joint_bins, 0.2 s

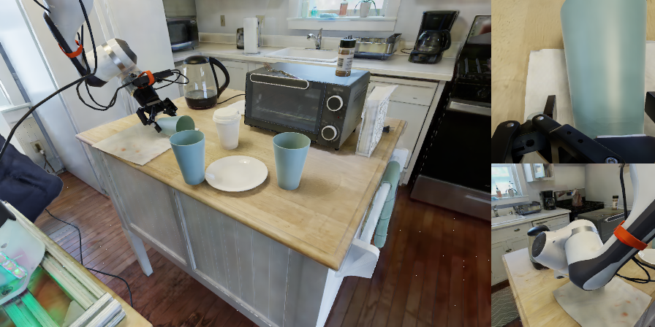R joints 22 43 8 -96 -45 109 -37, 576 149 29, 1 -67 -74, -100 -3 1, 88. Camera 11 -564 405, 70 47 -53, 54 -84 -3

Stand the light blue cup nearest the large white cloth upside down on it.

128 128 129 128 127 127 128 254
